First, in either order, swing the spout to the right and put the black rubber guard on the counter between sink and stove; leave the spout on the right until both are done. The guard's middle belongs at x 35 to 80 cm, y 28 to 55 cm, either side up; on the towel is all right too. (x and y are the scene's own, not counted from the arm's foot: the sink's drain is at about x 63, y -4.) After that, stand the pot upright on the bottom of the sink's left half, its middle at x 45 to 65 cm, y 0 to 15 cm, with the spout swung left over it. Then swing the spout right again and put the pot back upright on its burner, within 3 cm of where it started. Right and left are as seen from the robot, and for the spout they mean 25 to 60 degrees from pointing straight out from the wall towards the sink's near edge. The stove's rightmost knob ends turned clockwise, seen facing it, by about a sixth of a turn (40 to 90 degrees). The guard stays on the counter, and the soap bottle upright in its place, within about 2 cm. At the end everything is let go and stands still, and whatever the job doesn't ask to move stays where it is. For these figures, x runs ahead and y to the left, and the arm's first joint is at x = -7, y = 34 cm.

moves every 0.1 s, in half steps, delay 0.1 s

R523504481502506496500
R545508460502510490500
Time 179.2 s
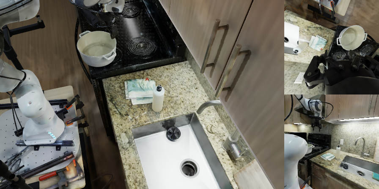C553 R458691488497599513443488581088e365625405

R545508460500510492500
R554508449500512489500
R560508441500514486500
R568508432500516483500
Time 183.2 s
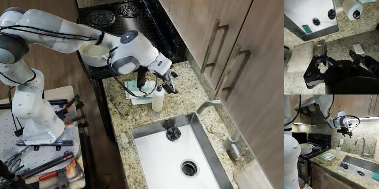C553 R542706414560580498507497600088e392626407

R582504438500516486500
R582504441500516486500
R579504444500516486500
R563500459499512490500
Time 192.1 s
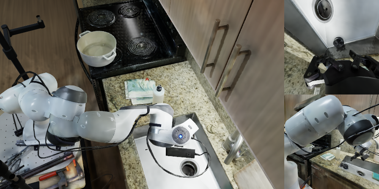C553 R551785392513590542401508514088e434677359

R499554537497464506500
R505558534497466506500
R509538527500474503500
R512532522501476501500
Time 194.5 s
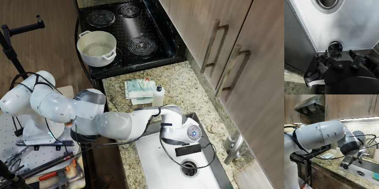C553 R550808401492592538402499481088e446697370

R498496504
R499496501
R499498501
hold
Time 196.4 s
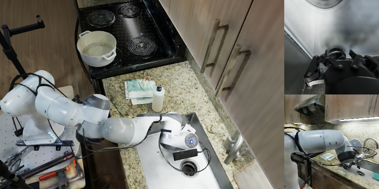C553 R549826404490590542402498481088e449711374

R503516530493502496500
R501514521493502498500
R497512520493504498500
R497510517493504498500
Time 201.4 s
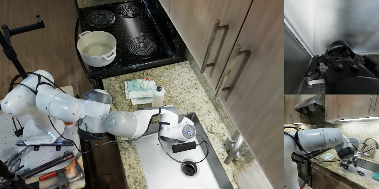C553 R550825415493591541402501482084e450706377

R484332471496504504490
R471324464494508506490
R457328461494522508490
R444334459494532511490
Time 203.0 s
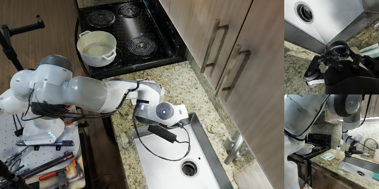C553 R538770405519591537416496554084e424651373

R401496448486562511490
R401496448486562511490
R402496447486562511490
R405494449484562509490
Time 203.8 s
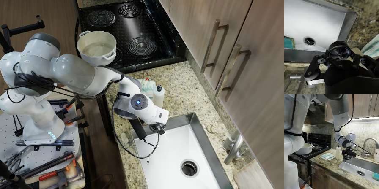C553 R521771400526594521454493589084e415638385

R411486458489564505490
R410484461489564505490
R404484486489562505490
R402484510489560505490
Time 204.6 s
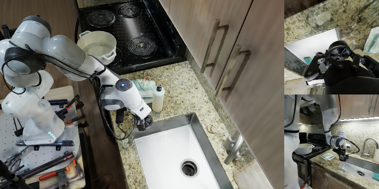C553 R503772404525597501504498600084e405631401

R443486535496522498490
R447486540497520497490
R449486543497516497490
R451486552496514498490
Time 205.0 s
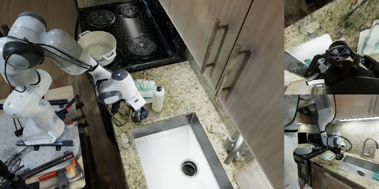C553 R498771415524597499512498599084e402629405

R455488540496512498490
R458488546496512498490
R458488548496512498490
R458490557494514500490
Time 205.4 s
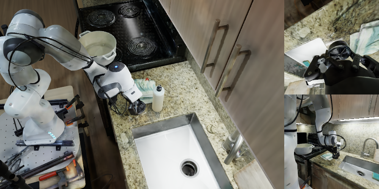C553 R495771427525597499514498599084e400629408

R462490539494512500490
R471490542494512500490
R482488545494512500490
R487490556494512500490
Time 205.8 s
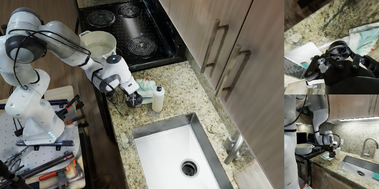C553 R491771439525597499516497599084e400628411

R492490544494510500490
R503494547494510500490
R511500550494508500490
R520504561496508501490
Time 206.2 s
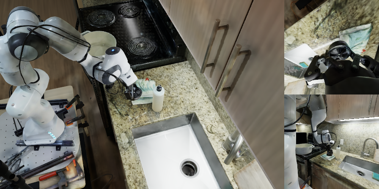C553 R490769450526597497517498598084e400629413

R517506547496508501490
R524508549497508503490
R528510550496508501490
R535510560496508501490
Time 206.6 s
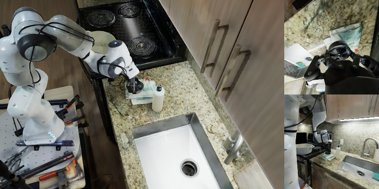C553 R493769461526597497518498598084e405631414

R529510545496508501490e538520519
R530522543496508501490e545526524
R530530535496508501490
R528532523496508501490
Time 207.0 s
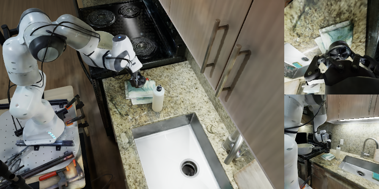C553 R496770472525597498518498598084e411634417

R522542506494506500490
R519546491494506500490
R515546481494508500490
R513538479496508498490
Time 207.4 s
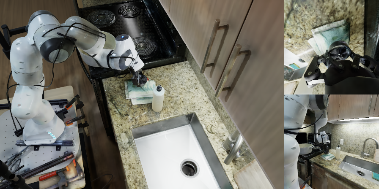C553 R498774477525597498518498598084e416637419

R512530480496506498490
R510524482497506497490
R509522480497506497490
R509520480497506497490
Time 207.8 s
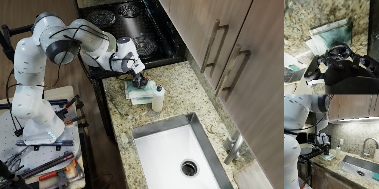C553 R499780477524597496519499598084e421640420

R509520480497506497490
R508518482499504496490
R508512482499504496490
R506508480499506496490
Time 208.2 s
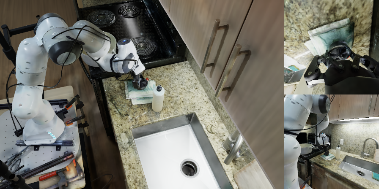C553 R499783477524597496519500598084e422642421

R506506480497506497514
R506504480499506499500
R505504479
R505504479
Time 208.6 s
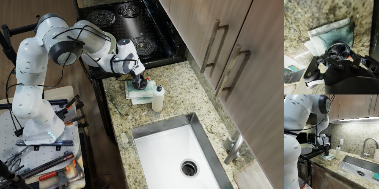C553 R499783477524597496519500598088e423642421

R505502482
R502502487
R499500493
R497500497
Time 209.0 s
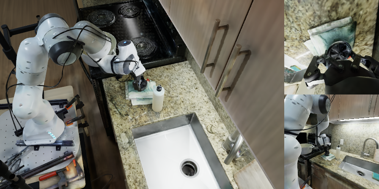C553 R500784475524597495521500598088e423642421

R496500498
R496500498
R496498498
R496498498
R496498498
R497498497
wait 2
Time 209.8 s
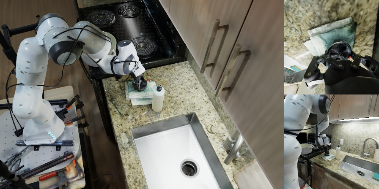C553 R500784475524597495521500598088e423642421

R500496497
R500496497
R500496497
R500496497
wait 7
R500472500
R500442500
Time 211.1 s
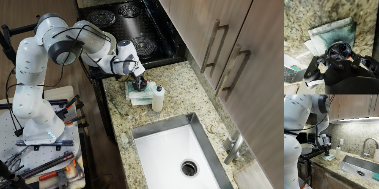C553 R500783475525597495521500598088e421641421

R489402503500500500493
R476372504500498503493
R439368511500498506494
R410374516501496507500
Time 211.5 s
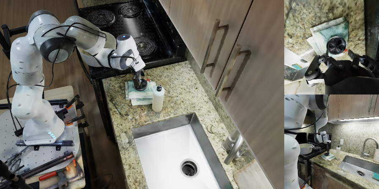C553 R500771477525597497523497597080e414636419

R383392522504496510488
R369406522505498511488
R366414522505498511488
R366416522505498511500
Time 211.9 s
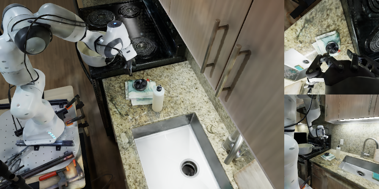C553 R485755483520598502524493597070e394628419

R368416526507498510487
R366414533507498510487
R376426532508496509489
R386440531508496509500
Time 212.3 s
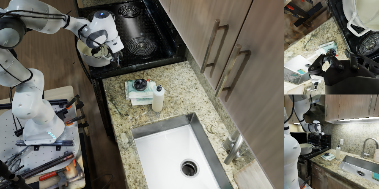C553 R467743487515599506526490596055e373625419

R396452527508496509500
R426470518504496507500
R427478519505496509500
R420484526507496510500
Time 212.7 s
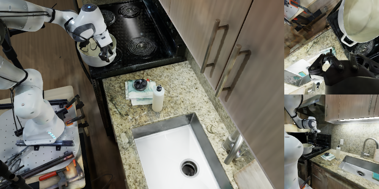C553 R453736491514599509526488596055e359626415

R411484532507496510500
R409488534507496510500
R407490533507498510500
R409496532505500509500
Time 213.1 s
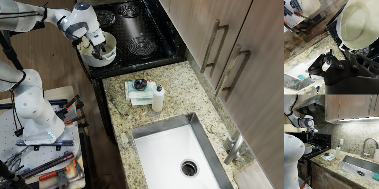C553 R443735494510599512526486596055e353627412

R411500532505502509500
R433500525504502507500
R439500522504502507500
R444500523504500507500
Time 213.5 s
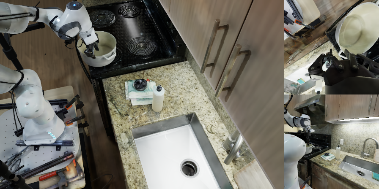C553 R433735497509599514526484595055e349628409

R443500524504500507500
R450500523503500506500
R454500521
R458500520
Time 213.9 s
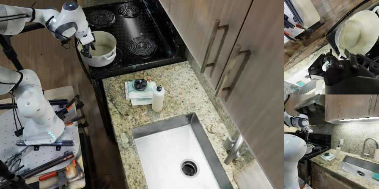C553 R427735499507599515526483595055e346629407

R461500520503500506500
R461500520503500506500
R461500520503500506500
R461500520503500506500
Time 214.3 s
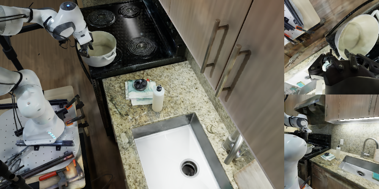C553 R424736500507598516526483595055e345629406

R464498520
R470498518
R477498516
R478498515
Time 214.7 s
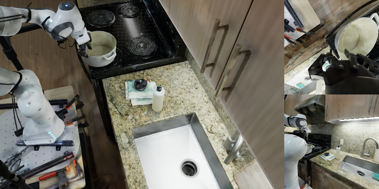C553 R422736500507598516526482595055e344630405

R480498516
R480498516
R483498514
R488496511
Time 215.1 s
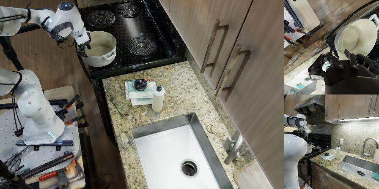C553 R421736501506598517527482595055e344630405

R494496508
R497496506
R498496504
hold
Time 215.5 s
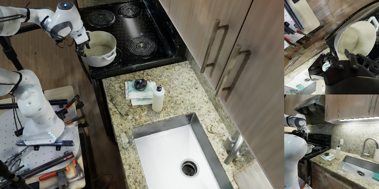C553 R419736502505598517527482595055e344630405

hold
hold
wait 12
R504526504
R505554509
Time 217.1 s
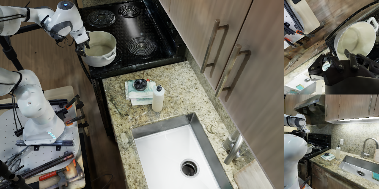C553 R419736502504598517527482595055e345629405

R508582514
R508602514
R505586511
R504586510
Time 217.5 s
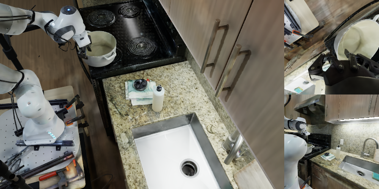C553 R420745504504598517527483595055e351627410

R505584511
R507582510
R506578506
R503554503
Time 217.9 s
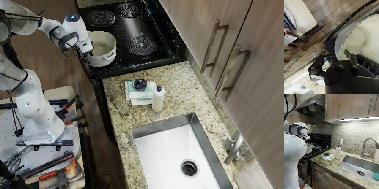C553 R420756506503598517528482594055e361626416

R503534500
R501516499499498496460
R501506499500498494460
R501502499499498493460
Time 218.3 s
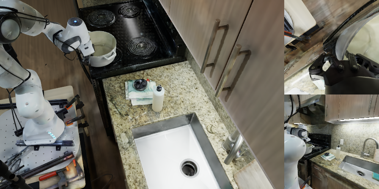C553 R421761507502599517528483594047e368625420

R501500499499498493460
R500502497500498494467
R502502496500500497477
R503500494500500497486
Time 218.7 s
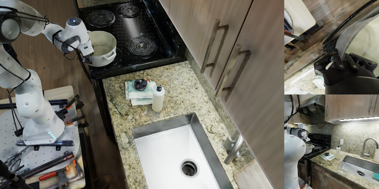C553 R420762507503599516528483595011e368626420

R507494502502498496493
R506492506502500496494
R507492504503500497494
R506492506
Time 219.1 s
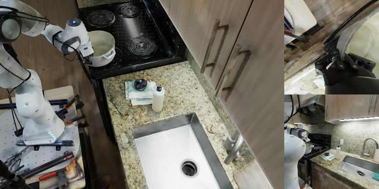C553 R420762506503599516527484595006e368626420

R506492506
R504492504
R504492504
R504472504
R504452504
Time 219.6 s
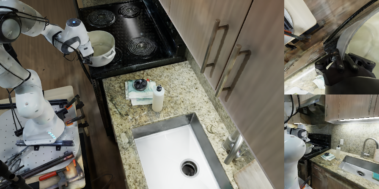C553 R420762506504599516527483595007e367626420

R503428503
R501408504
R500396511
R500390517504496499493
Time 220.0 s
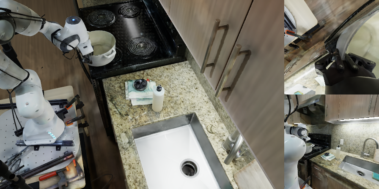C553 R421758504504599515529485594007e362626417

R497410520504496499493
R495434518506494500493
R494456517504496502493
R494468514506496503493
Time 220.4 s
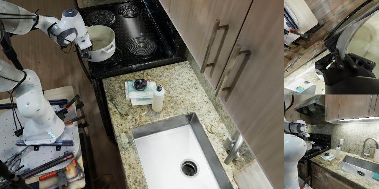C553 R422749505506599515529484594007e355627413

R494472514504496504493
R497472514506496503493
R497472514506496503493
R498476513
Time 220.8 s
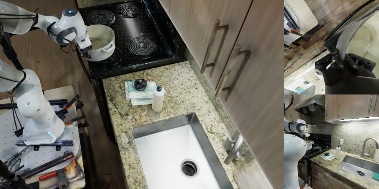C553 R421747505505599515528484595007e354627412

R500486508
R500494503
hold
R500506497
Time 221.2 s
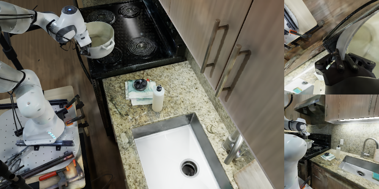C553 R421744507505598517527482595007e353627411

R501506499
R501504499
R501504499
R512498472
R523492445
R524492444
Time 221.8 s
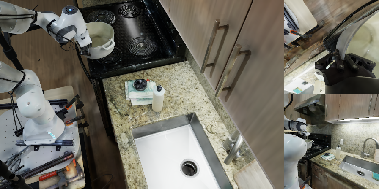C553 R421744506504598517527482595007e353627411

R527486430499498499493
R526482420
R526478412
R520482426
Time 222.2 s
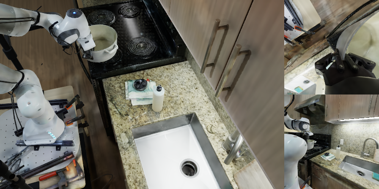C553 R427743497502599517527483595007e351627408

R520480423
R522480419500498494493
R525480410
R520484423
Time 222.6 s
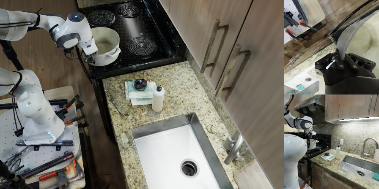C553 R431740486503598518526482595007e346629403

R523482417497498497493
R528482410496496496493
R535480400496496496493e451524489
R532484415496498496493e456522497
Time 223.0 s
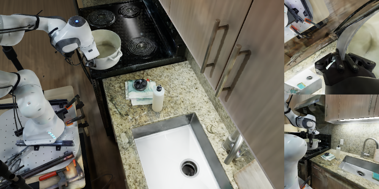C553 R434738476502598519524481595007e341631399

R533484413496500496493
R535484409494500497493
R535482400494500497493
R530486416
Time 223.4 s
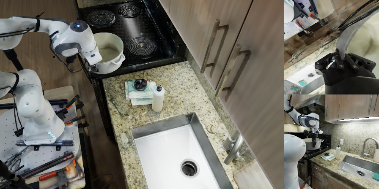C553 R439735465503598519523481595007e337633398

R531484413
R531484410494500500493
R534482402
R526486417494498500493
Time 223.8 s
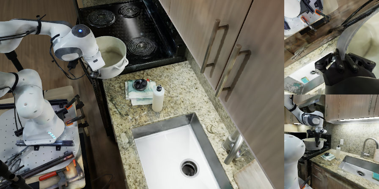C553 R444733454504598519522481596007e335635398

R529484417
R530480416
R534476407
R529478423
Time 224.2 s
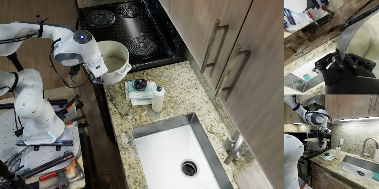C553 R449731442504598519520481596007e333635398

R530476422497500503493
R532476417
R535476409496498504493
R530480424496498504493
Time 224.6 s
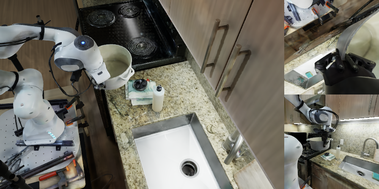C553 R453728431506598519520480596007e333635399

R532482423494498506493
R535482420496498507493
R538482412494498508493
R533484424496500510493
